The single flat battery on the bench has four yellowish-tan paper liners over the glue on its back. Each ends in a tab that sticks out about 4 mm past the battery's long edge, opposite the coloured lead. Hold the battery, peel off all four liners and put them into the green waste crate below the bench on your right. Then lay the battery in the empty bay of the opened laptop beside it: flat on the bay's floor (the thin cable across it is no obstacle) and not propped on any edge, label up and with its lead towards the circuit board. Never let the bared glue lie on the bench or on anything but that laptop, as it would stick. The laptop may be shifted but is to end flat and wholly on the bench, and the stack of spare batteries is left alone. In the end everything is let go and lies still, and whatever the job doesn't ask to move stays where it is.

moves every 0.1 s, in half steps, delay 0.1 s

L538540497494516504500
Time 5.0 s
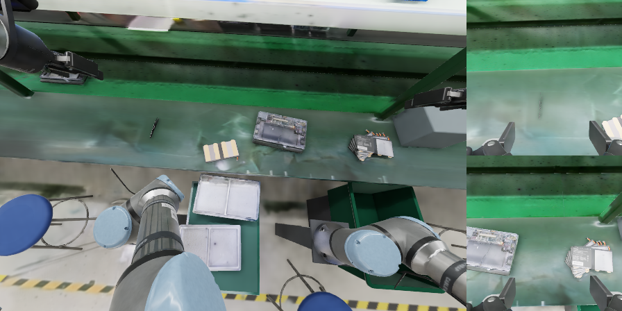C569 R627588319505589545600499492088 L406583339504588548600501491088

L576582495488534508500
L610620492482550509500
L634646488478560511500
L647658487476564513500
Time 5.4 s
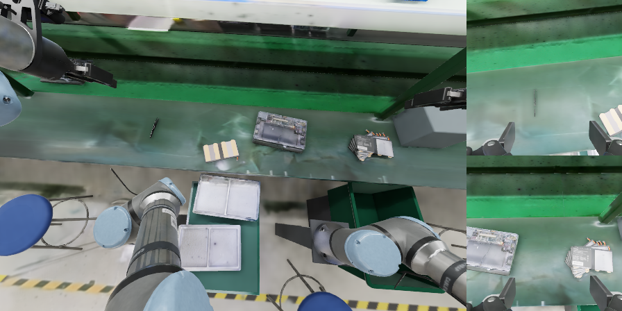C569 R627588319505589545600499492088 L413591338507590543598502479088

L653664485474566513500
L655668485473568515500
L655668485473568515500
L655670485473570515500
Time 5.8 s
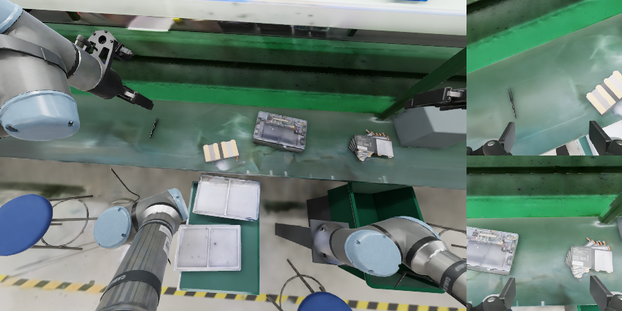C569 R627588319505589545600499492088 L431610337512594531588504453088

L655670483473570515500
L655670483473570515500
L655670483473570515500
L655668483473568515500
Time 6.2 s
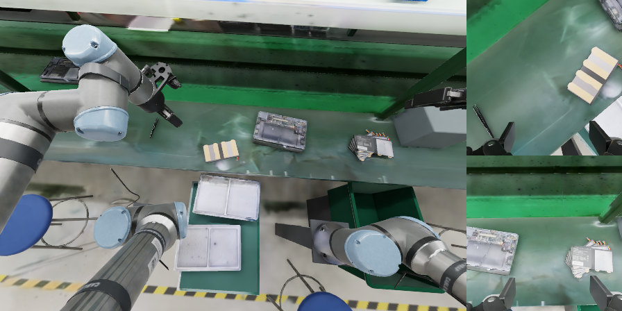C569 R627588319505589545600499492088 L450631336513598516571502429088

L655668483474568513500
L655668483474568513500
L653668483474568513500
L639662487478562513500
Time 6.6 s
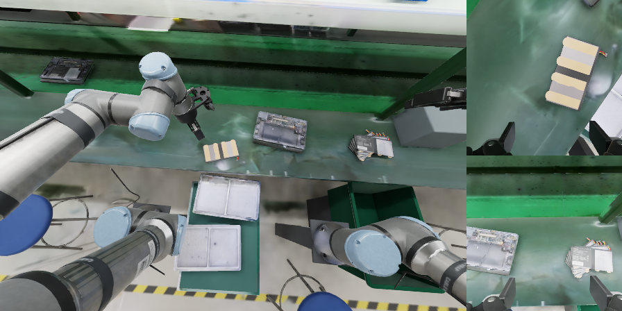C569 R627588319505589545600499492088 L468651334510600501548496412088

L623656486480554511500
L592646489486540508500
L566636490490530506500
L540600493494518504500
